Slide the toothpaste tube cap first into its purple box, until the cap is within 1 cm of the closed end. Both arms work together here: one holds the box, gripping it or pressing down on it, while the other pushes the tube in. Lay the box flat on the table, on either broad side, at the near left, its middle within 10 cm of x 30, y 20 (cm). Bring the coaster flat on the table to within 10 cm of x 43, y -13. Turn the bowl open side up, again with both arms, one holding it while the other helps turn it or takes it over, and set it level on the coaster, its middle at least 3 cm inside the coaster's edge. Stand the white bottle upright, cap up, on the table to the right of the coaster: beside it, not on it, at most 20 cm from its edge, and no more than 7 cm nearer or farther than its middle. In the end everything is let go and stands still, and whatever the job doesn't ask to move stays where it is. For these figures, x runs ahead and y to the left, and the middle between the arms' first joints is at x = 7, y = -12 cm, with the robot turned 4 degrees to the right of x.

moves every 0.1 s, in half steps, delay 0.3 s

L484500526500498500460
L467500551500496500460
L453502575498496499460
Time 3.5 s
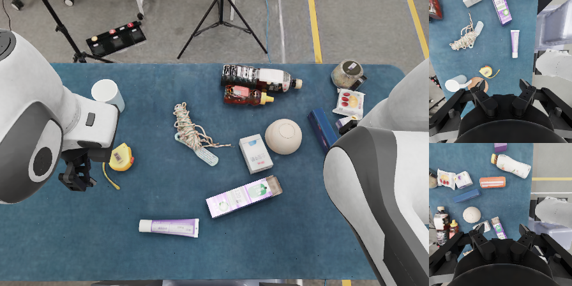C569 R564639288501600496494496400085e558552173 L441640295497600497493497400085e434551181

L456506565497498500460
L452514572494498501467
L451520576494498501477
L448522584497498500487
L443532590
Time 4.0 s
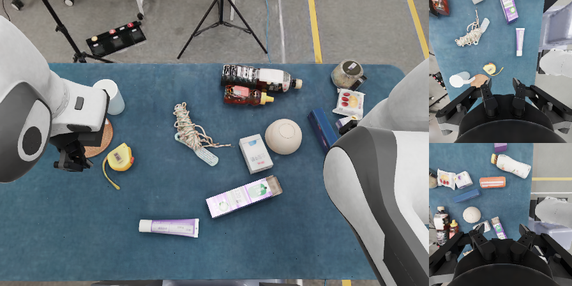C569 R564639288501600496494496400085e558552173 L435639303498600498497498400043e434549188

L442542592496498502500
L443548587
L445554587494498501500
L447560585
L445562584497498500500
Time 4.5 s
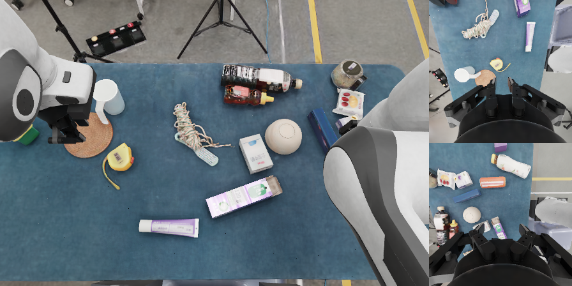C569 R564639288501600496494496400085e558552173 L427644317499600498501498400030e434545203

L446566583
L449570579497498500500
L452572579
L454576579496498499500
L456578577
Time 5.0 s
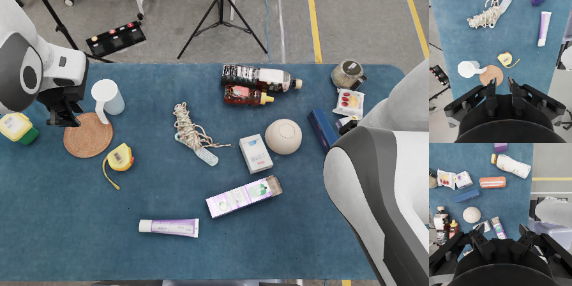C569 R564639288501600496494496400085e558552173 L418653330499600497504497400030e433545222

L459580577497496497500
L461584574
L464586571498496496500
L465588569
L463590568498496496500
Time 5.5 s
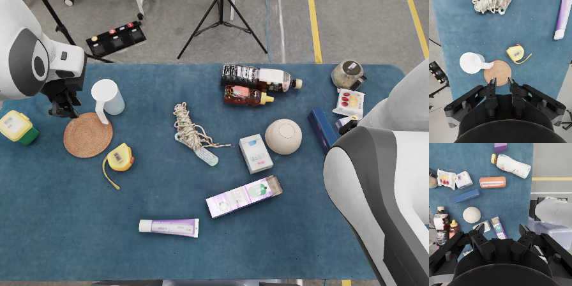C569 R564639288501600496494496400085e558552173 L410666341498600495507495400030e431548240

L465592566
L465588562498496496500
L474570551
L478562546
L482552542
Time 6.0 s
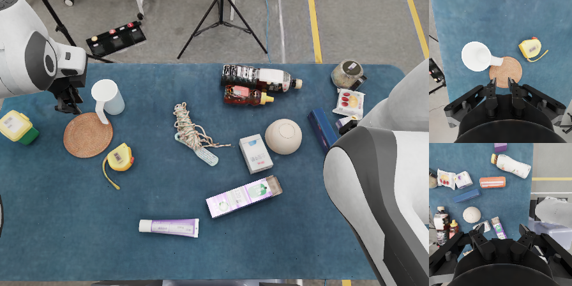C569 R564639288501600496494496400085e558552173 L404680350499600494510494401030e429555255

L483546537503500497500
L485542534
L487538528
L490534525
L492530522501500496500
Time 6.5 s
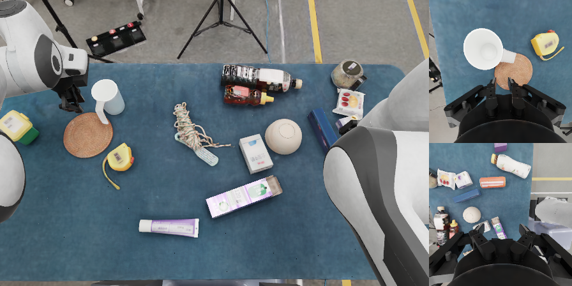C569 R564639288501600496494496400085e558552173 L401689356499600493511493401030e427561264

L492528522
L494528521
L492528519
L495524516
L497518513
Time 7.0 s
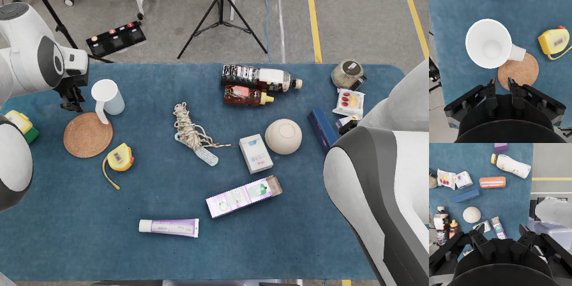C569 R564639288501600496494496400085e558552173 L399692359499600493512493401030e427564267

L500514513
L501512511
L502510510
L502510507
L502510507
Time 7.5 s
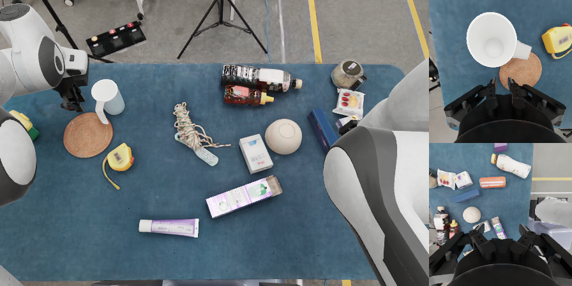C569 R564639288501600496494496400085e558552173 L398694360499600493512493401030e426566269

L501508506
L500506503
hold
hold
hold
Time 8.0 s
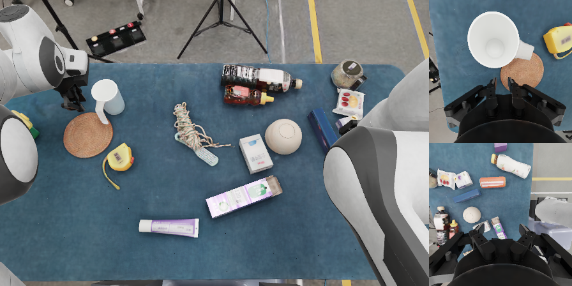C569 R564639288501600496494496400085e558552173 L398695360501600493512493401030e426567270

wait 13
L501518498
L500540497
L500560497
L500576497
L500576500
L499570502
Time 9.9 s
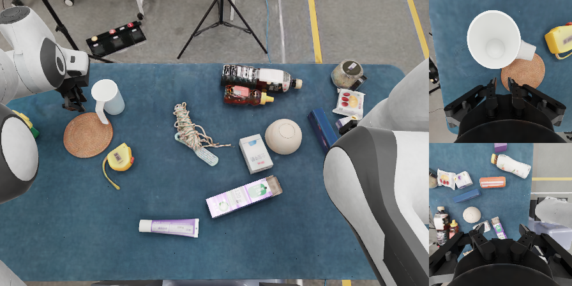C569 R564639288501600496494496400085e558552173 L399698360501600494511494401030e426568271

L499558504
L498550506
L497538507
L498528509e497520516
L498530509
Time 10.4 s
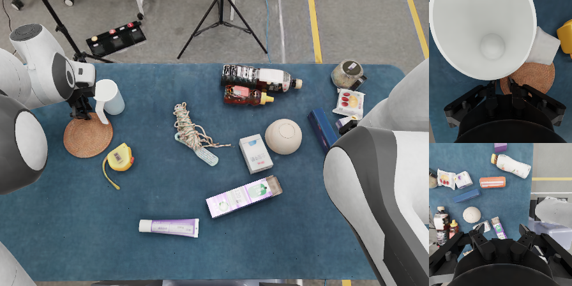C569 R564639288501600496494496400085e558552173 L399707359501600493512493401030e425572274

L498528509
L498526499
L500526490
L498526478
L496524466
L494520454
L491518441499506502500
L493516433497518500500
L495518427497530500500
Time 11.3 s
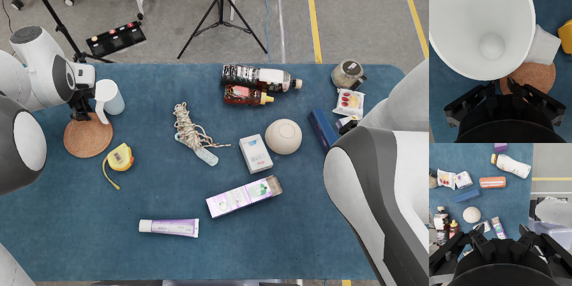C569 R564639288501600496494496400085e558552173 L399708358501600495512495401030e425571274

L494516421494534501500
L492516417494534501500
L488514413493528502500
L483514409495520503500
L478510406496510502500
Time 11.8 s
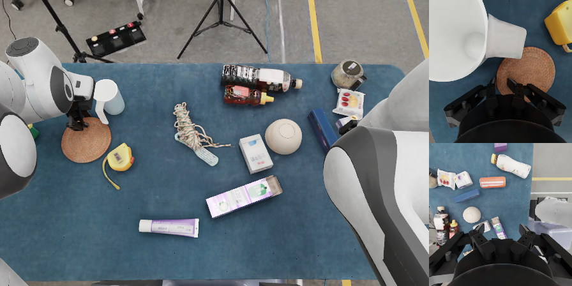C569 R564639288501600496494496400085e558552173 L398708351501600496498496400030e424568270

L474514402496504502500e489474468
L469518385493494502500
L467520388493484502500
L469520398493474502500e493480474
L467522394495464503500
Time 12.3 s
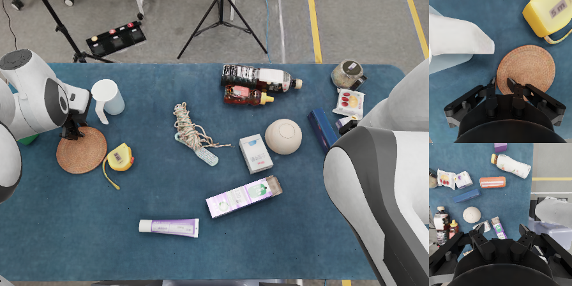C569 R564639288501600496494496400085e558552173 L395708340501600496494496400030e423564266

L471516392494456501500e495480471
L472518382494446501500
L476510383494446501500
L478514372494432501500e500474462
L481520354492428501500
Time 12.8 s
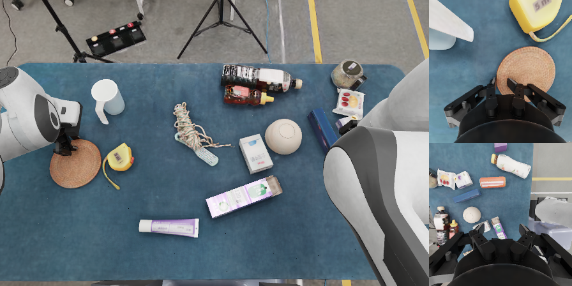C569 R564639288501600496494496400085e558552173 L392708332501600496505496400030e422560261

L494518367493440499500
L507516390494446501500
L510510398494444501500e509480466
L517514383494438501500
L523512385493448499500
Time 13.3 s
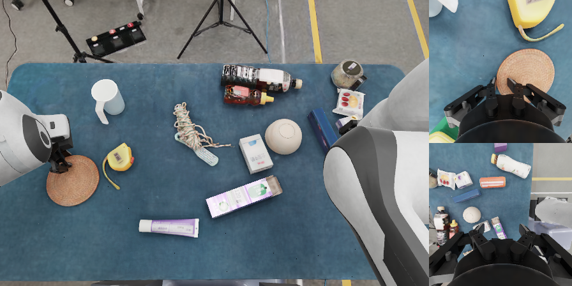C569 R564639288501600496494496400085e558552173 L389708318503600497534496406030e422556255

L531510401494452501500
L532512410494454501500
L536516416494456501500
L542520416496456499500e514490483
L540518422496460499500
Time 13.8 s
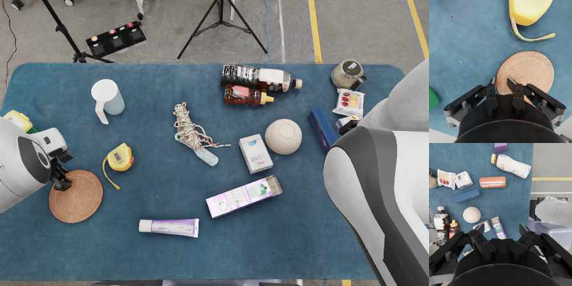C569 R564639288501600496494496400085e558552173 L391708303504600497562495422030e423553250

L543510424496464499500e516486474
L551510415494460498500
L550512422493468499500
L538512440493478499500
L530514453493482499500
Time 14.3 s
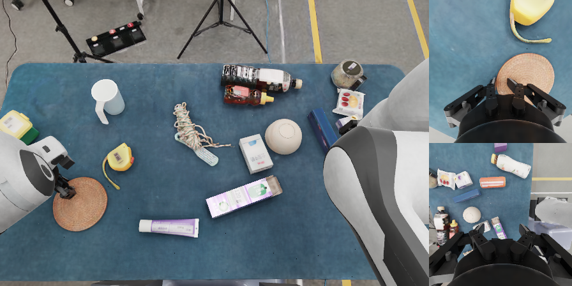C569 R564639288501600496494496400085e558552173 L395708296504600499575496434030e424551246

L527512460494484498500
L526508462494484498500
L527508463494484498500
L527504463493486499500
L529508464496486499500
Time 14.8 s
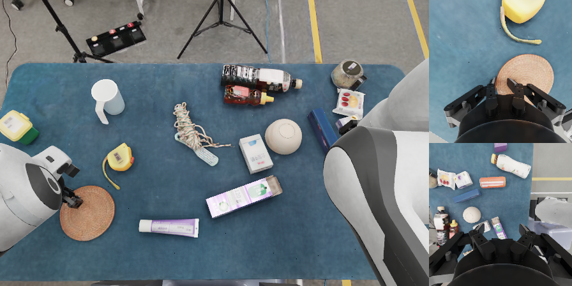C569 R564639288501600496494496400085e558552173 L399708290505600499581495442030e426550242

L525506469496488499500
L520508475496492499500
L515506481496494499500
L514506486496494499500
L513506487496494499500
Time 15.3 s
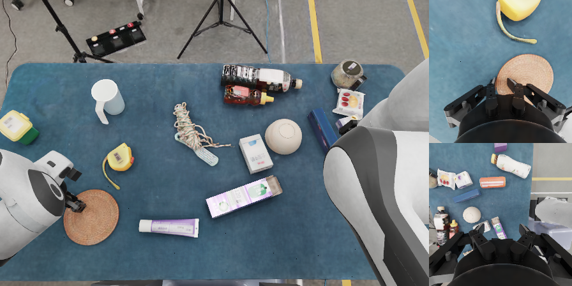C569 R564639288501600496494496400085e558552173 L401708287505600498584495446030e426549241

L500500500500500500500
hold
hold
hold
hold
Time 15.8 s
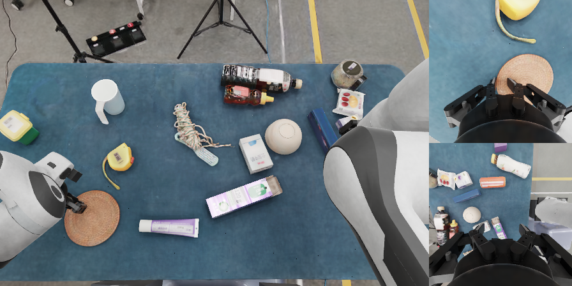C569 R564639288501600496494496400085e558552173 L401708287505600498585494447030e427549240

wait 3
L505466509501502498540
L511432519503504497540
L539428531505506494540
L565430540509506489540
L585444541512508489534
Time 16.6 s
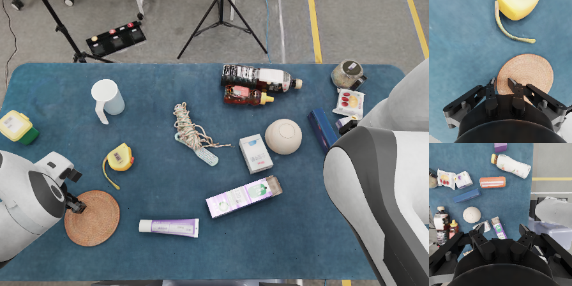C569 R564639288501600496494496400085e558552173 L401707287505600498583495445042e427548238

L571466524506506492525
L575476522505506491516
L579480523506508489507
L589476530507510488500
L569480522505510491500
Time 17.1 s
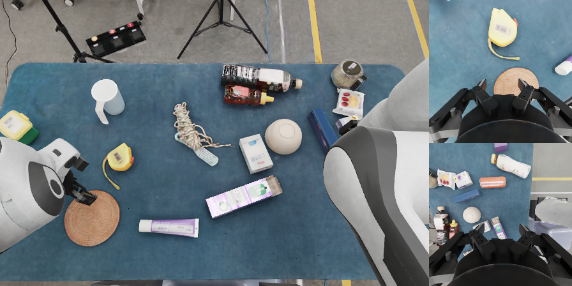C569 R564639288501600496494496400085e558552173 L412698294510599504579494440085e429545228

L573480521506512489500
L579478517509512489500
L590478519510514488500
L600478516510516488500
L605478513510516488500
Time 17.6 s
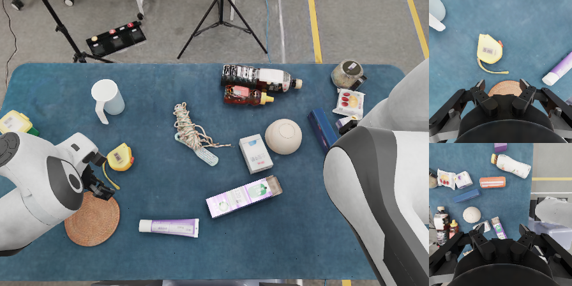C569 R564639288501600496494496400085e558552173 L425696298516599507575493435085e431545226

L602480510512516489500
L603480506512516489500
L600482503513516490500
L600482503513516490500
L569486504509510495500
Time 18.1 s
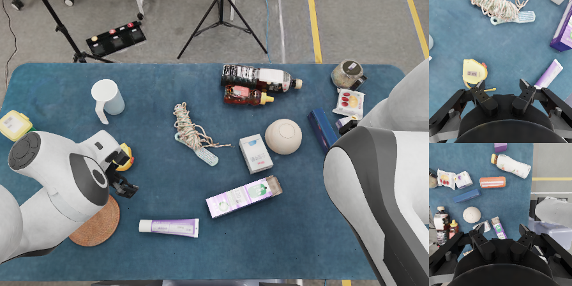C569 R564639288501600496494496400085e558552173 L444693300525596511568491427085e433545224

L569486504509510495500
L573486505512512494500
L587486503515514491500
L570488505512510494500
L574488503511512493500
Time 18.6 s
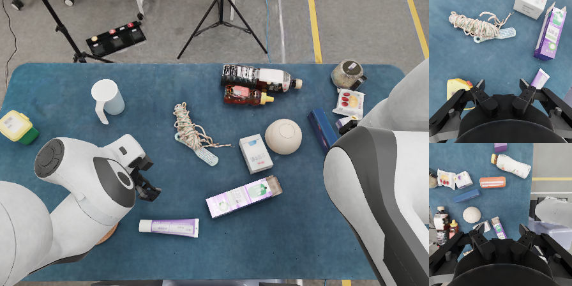C569 R564639288501600496494496400085e558552173 L459692299531594513562491422085e435545223

L577490503511512493500
L590492503512514492500
L570494505508510496500
L573498502510510498500
L577502500511512496500
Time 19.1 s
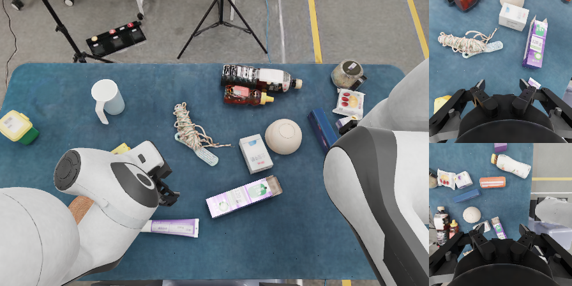C569 R564639288501600496494496400085e558552173 L474690297539591517555492417085e438545223

L591502496512514494500
L570504500508510496500
L572506496508512496500
L576508492508512496500
L582508487509512495500
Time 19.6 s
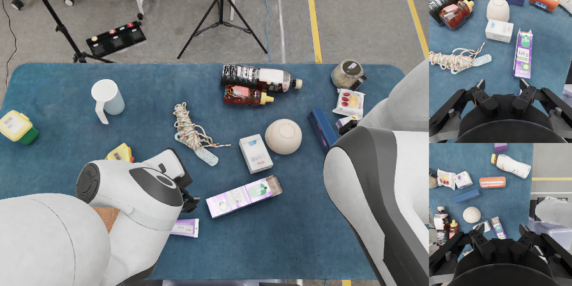C569 R564639288501600496494496400085e558552173 L488689293545588519548494413085e441545224

L571508488508510496500
L564508490507510495500
L556508494505508497500
L552506496505508497500
L551506497505508497500
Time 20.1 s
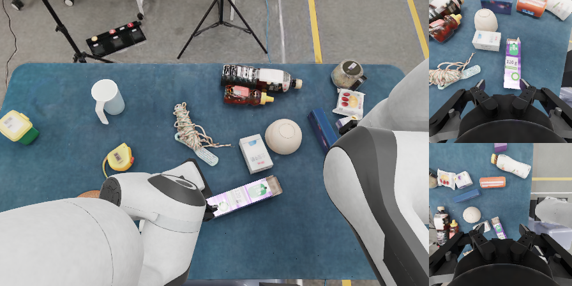C569 R564639288501600496494496400085e558552173 L500690289549585520542497409085e446545225

L545506498504506495500
L540506501504506495500
L537504502503504497500
L536504503501504496500
L537504502501504496500
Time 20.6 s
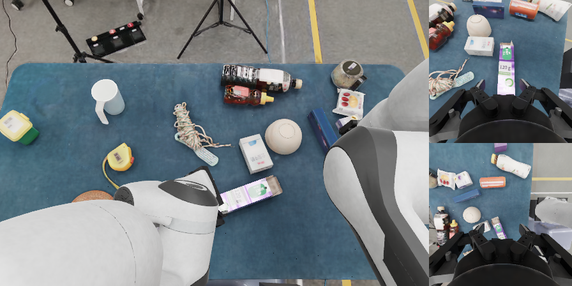C569 R564639288501600496494496400085e558552173 L506691286551584521539499408085e448546226

L536504500502504494500
L532502502501504496500
L527502504
L522502508
L521502509
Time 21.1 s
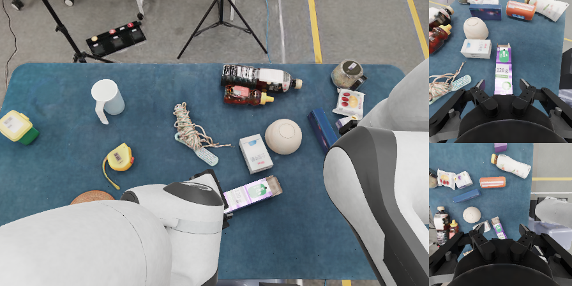C569 R564639288501600496494496400085e558552173 L508691285552583521537500407085e450546227

L519502508
L519502508
L517502508
L511502506
L503502505
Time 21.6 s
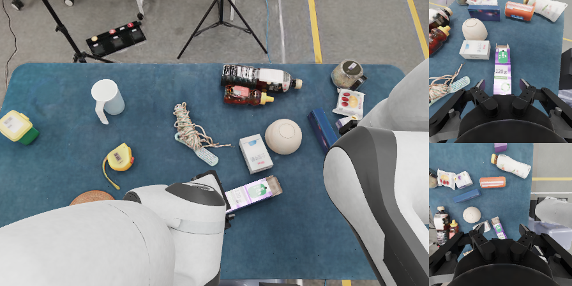C569 R564639288501600496494496400085e558552173 L510691285552583521536500407085e450547228

L499500504
L497498503
hold
hold
hold
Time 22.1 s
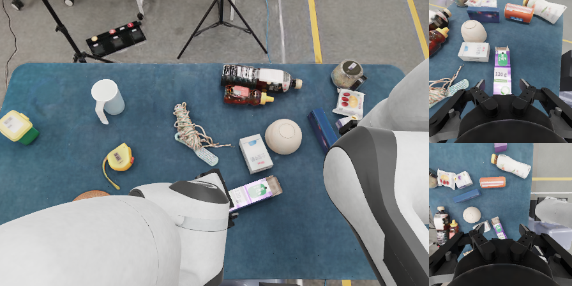C569 R564639288501600496494496400085e558552173 L512692286553582520536500407085e452547229

hold
hold
hold
hold
hold
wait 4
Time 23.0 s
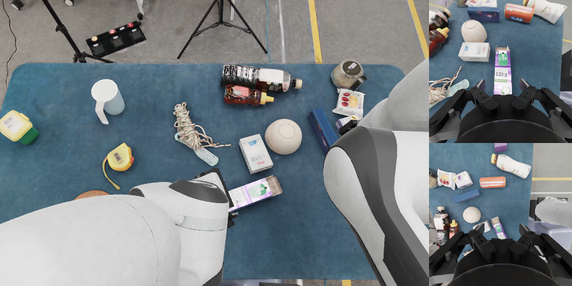C569 R564639288501600496494496400085e558552173 L512692286553582520536500407085e452547229

L517520504501502498500
L533540506501504498500
L535546508
L537560512
L536564513
L534562515
L532558515
L524548512
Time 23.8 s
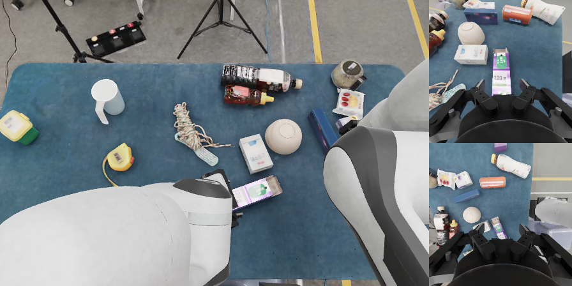C569 R564639288501600496494496400085e558552173 L516696286556581519534499406085e456549233

L520542511
L518538509
L517536508
L515536510
L515536510
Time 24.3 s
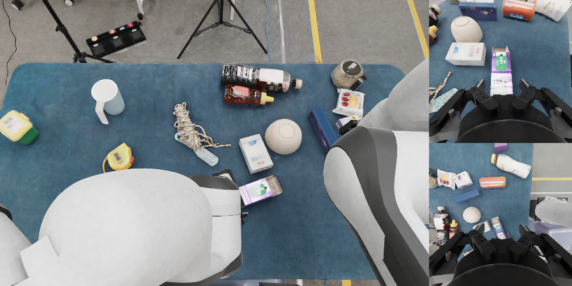C569 R564639288501600496494496400085e558552173 L520701288555581519534499406085e462552238

L512534510
L510530510
L505524509
L504520508
L502518507
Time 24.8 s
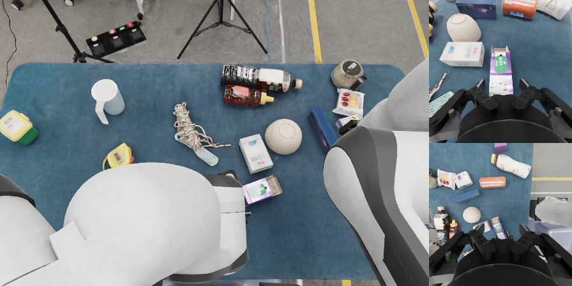C569 R564639288501600496494496400085e558552173 L522704288555581519534499406085e464554241

L502518507503500503460
L501516506502502504460
L502514504500502503460
L500508503502500501460
L499504502500500500460
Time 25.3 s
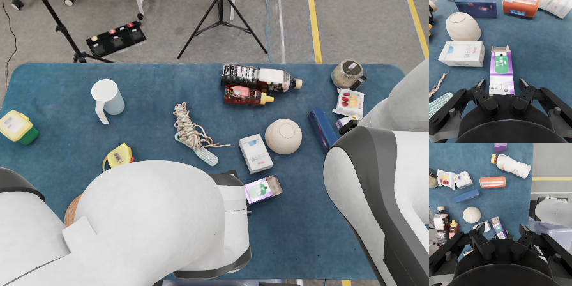C569 R564639288501600496494496400085e558552173 L523706289555582519534500406072e466555242

L500498500500500500460
L498500499500500500460
L498500499500500500460
hold
hold
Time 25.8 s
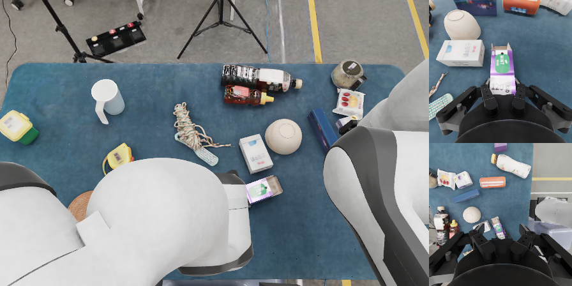C569 R564639288501600496494496400085e558552173 L523707289554582519534500406052e467556242

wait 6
L496470499
L496440499
L496434499
R473514501500500500485 L478424502498502499490
R447528506500500500485 L460424501
R421540509502500501488 L443426503497504497490
R430536508 L449440500
R425540507 L438444501500504497490
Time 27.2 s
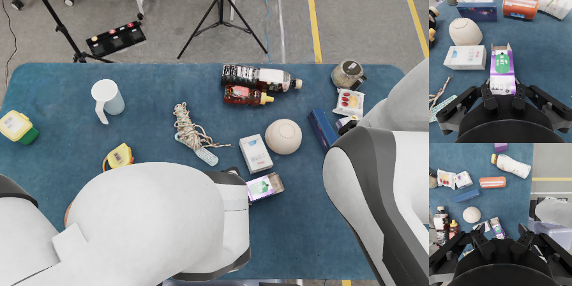C569 R563640288501600496495496400072e558551173 L522701290555581519531501405052e463553239

R421542506 L429448502499506494490
R413546507 L418450506498508493490
R429538505 L432456504498504493490
R428540501 L427456508499504492490
R424542498 L424456505499506492490
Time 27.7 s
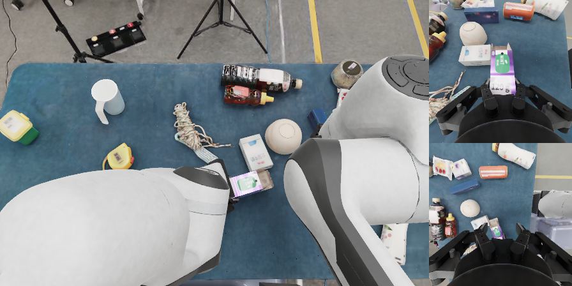C569 R550646289501600496496496400070e558550176 L511694293556581516527501404052e454549234

R413546497 L414456508498508490490
R430538495 L434460506498504493490
R428540491 L429462505498504493490
R425542488503504503500 L428462504498506493490
R414546485 L417462508498508493490
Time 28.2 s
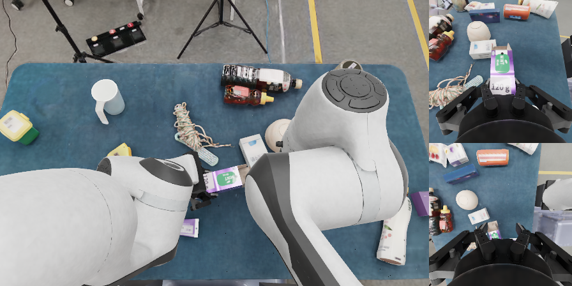C569 R537653289502600496496496400070e558548181 L496690296559580514522500403052e445546230

R433536487 L434466506498504493490
R431538483 L430468508499504494490
R427540482 L427470505499506494490
R417546479 L415470506499508494490
R433538482 L433472507499504494490
